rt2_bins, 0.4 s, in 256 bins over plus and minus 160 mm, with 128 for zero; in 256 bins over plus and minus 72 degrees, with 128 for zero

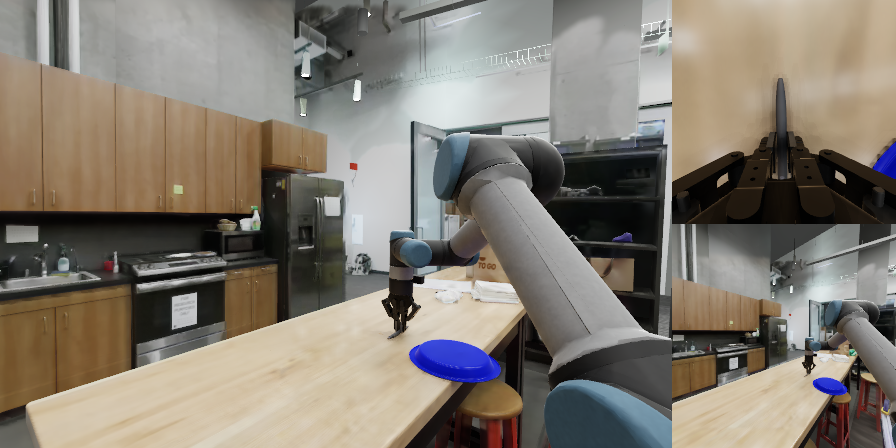R 618 -463 25, 0 0 -100, -100 1 0, 9. Camera 162 468 386, 61 -79 -4, -79 -61 2

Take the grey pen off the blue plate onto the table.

0 128 128 127 128 128 128 244
